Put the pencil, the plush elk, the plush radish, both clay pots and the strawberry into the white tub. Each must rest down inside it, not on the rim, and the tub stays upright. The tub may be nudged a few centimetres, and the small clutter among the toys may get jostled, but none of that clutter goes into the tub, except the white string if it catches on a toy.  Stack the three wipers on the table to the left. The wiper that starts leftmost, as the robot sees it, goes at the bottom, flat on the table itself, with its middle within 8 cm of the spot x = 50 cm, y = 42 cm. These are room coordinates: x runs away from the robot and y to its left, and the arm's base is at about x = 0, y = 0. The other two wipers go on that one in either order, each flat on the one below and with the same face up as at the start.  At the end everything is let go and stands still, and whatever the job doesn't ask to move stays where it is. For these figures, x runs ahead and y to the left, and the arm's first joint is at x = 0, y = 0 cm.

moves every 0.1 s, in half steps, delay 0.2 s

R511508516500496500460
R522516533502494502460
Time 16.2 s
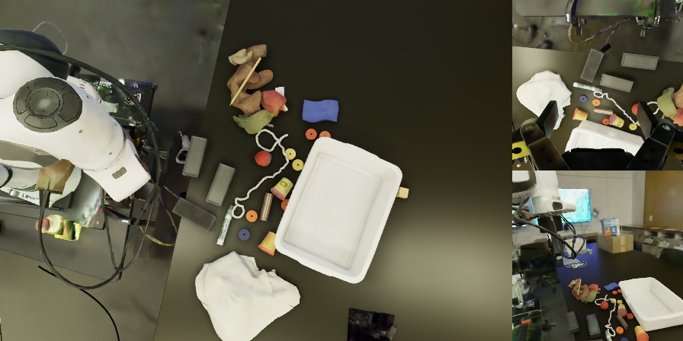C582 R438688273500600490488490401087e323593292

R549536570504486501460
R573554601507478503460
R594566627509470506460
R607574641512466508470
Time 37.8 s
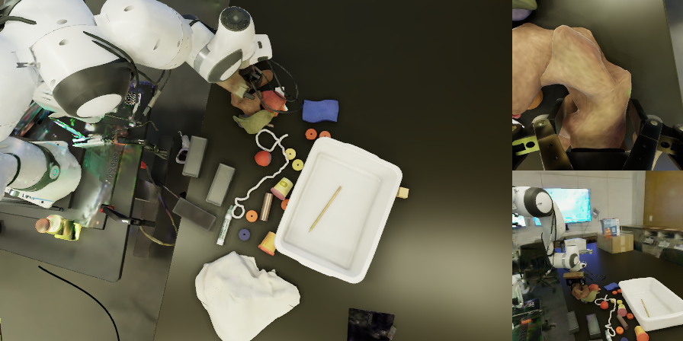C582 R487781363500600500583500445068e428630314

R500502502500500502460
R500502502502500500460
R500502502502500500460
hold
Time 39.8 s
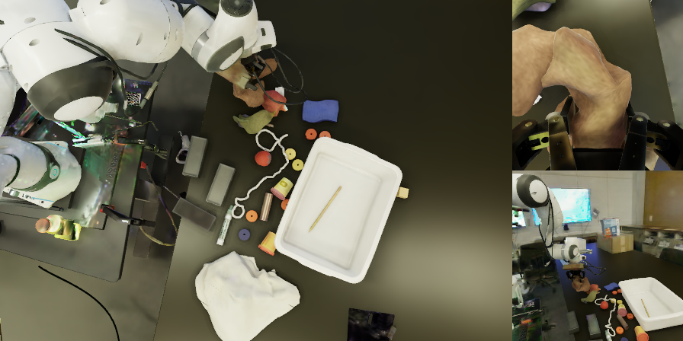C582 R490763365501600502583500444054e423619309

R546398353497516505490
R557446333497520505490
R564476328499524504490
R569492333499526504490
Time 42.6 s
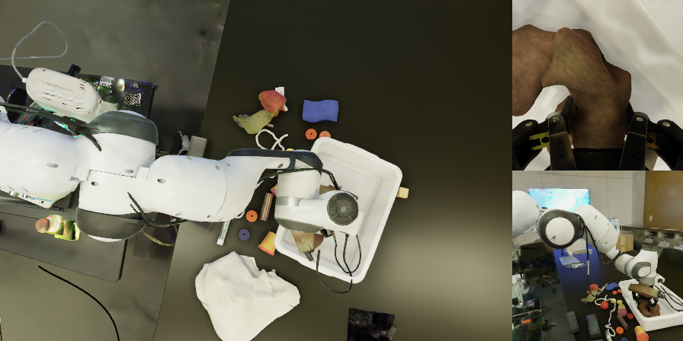C582 R542778257499600502536502407054e440653269

R514500501
R511502502
R506502501
hold
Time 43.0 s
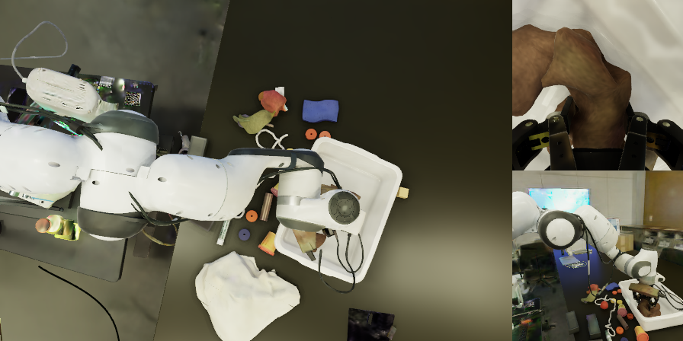C582 R544777257500600501537501407054e440653269

hold
R495498497
R495498497
R496498499
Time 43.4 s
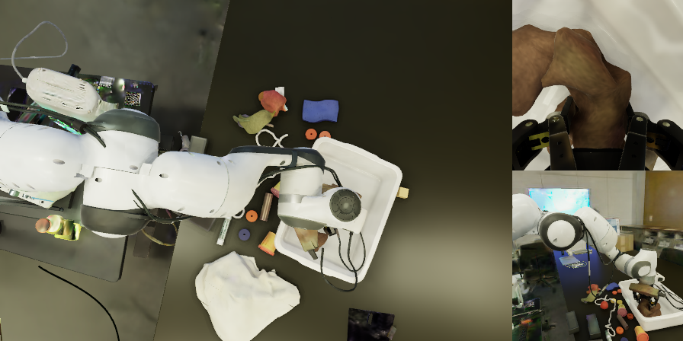C582 R545778257501600500537500407054e441655270

hold
hold
hold
R498498500500500500522
R498498500500500500522
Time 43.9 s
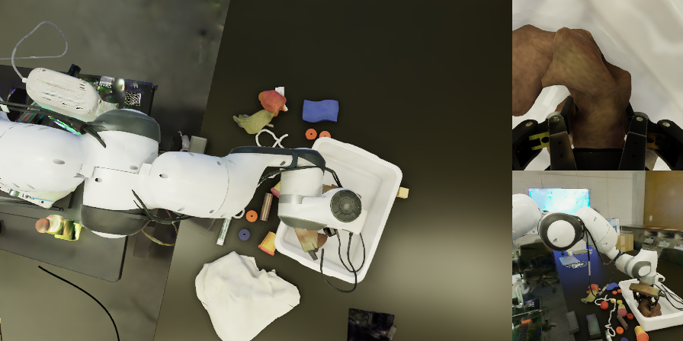C582 R544778257500600500537500407054e441655270

R498476500500500500522
R498454500500500500514
R492404514500506502500
R484360525500510502500
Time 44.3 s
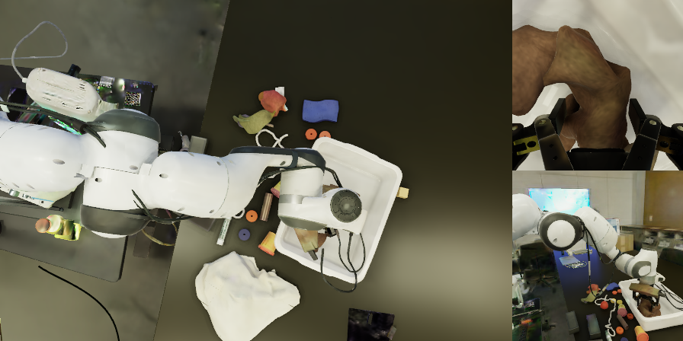C582 R545777257500600500537500407074e441654270

R460354572500534502500
R438362615501556504500
R413408656499576504500
R396448675497588507500
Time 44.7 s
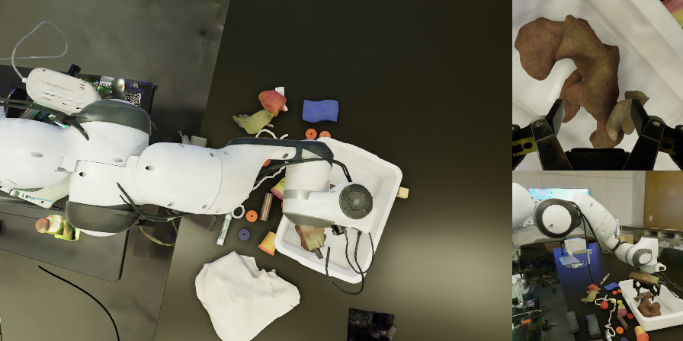C582 R547760261502600501530501405076e439644273

R390480679497600505500
R393494672496606501500
R398498665496612499500
R401494660496614499500
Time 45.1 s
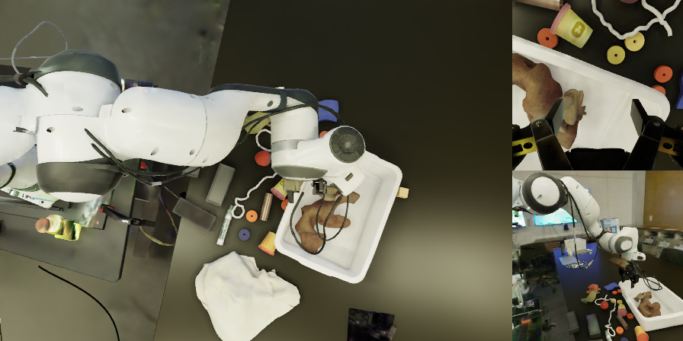C582 R537752289499600502489502401076e434629285

R407492659496612499500
R411490659496610499500
R415504656497602496500
R418520653497596496500
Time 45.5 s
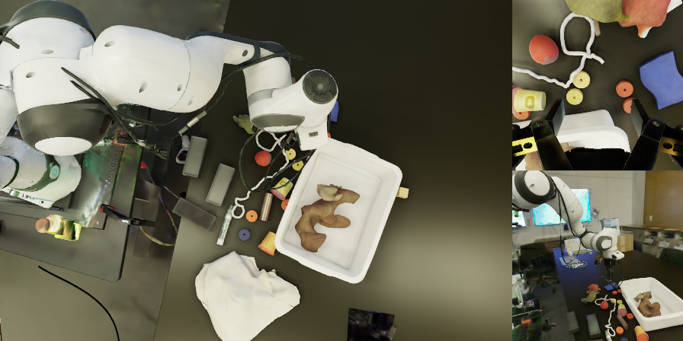C582 R525752316498600501439500421076e428622300

R432554620497576496500
R447582587497560496500
R473588540497540496500
R491586508497524496500
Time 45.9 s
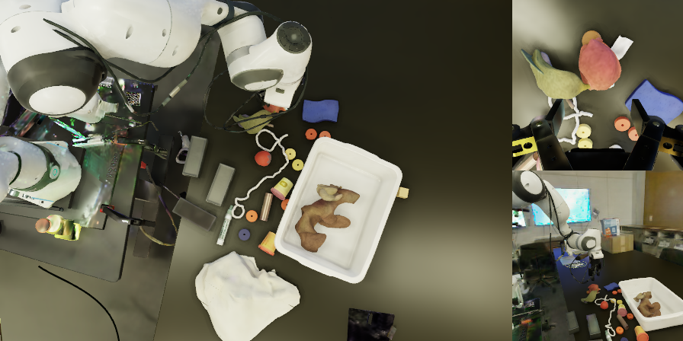C582 R512757343498600501410499456076e423622314

R503558491497514496500
R510530490499510496500
R512510498499508496500
R513502502499506496500
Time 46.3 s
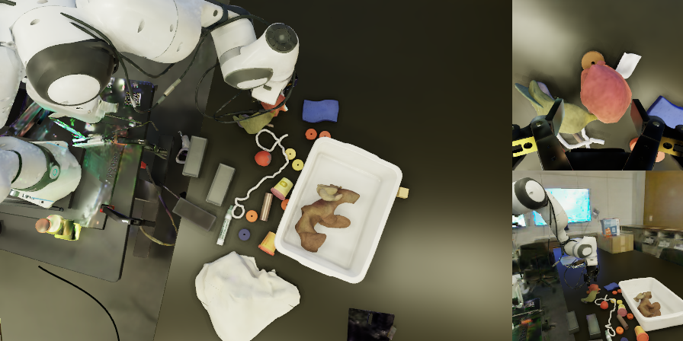C582 R510767344498600500407498463076e424626317

R511502502499506496500
R506504501499506496500
R504504501
R502506500
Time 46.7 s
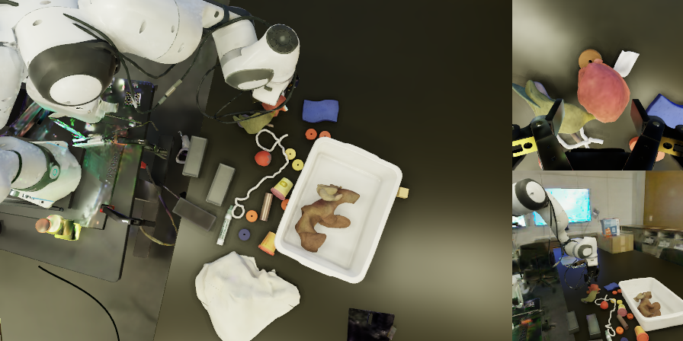C582 R511767344499600500407499464076e425627318

R500504500
hold
hold
hold
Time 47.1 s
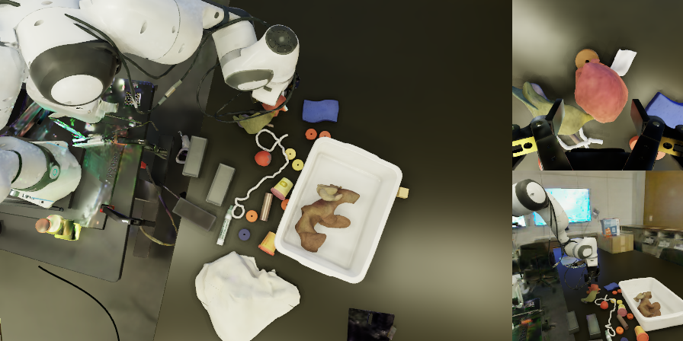C582 R511768344500600500406500466076e425627318

hold
hold
hold
hold
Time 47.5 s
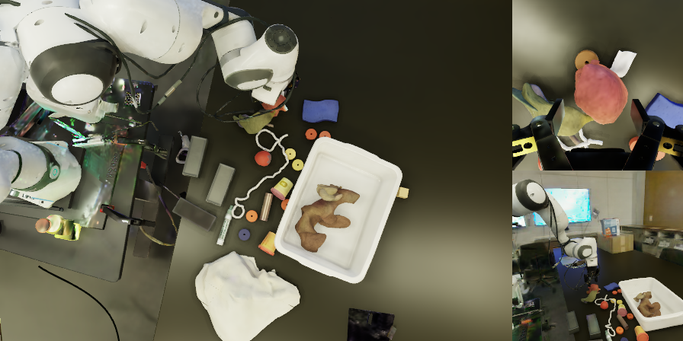C582 R511768345500600500406500466076e425628318

R500516498500500500512
R500532498500500500512
R500542498500500500508
R500546500
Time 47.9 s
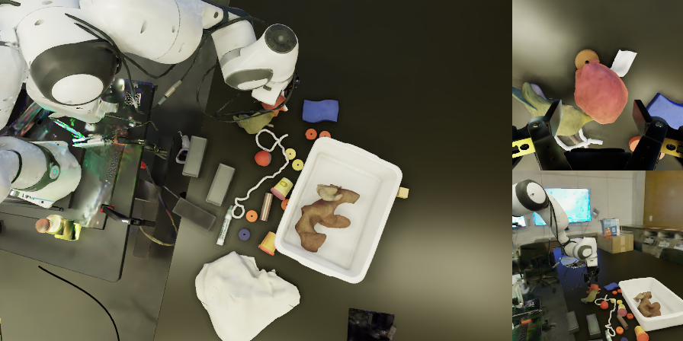C582 R511768344500600499406500466084e425628318

R502540502
R505532507
R508526509
R508524511
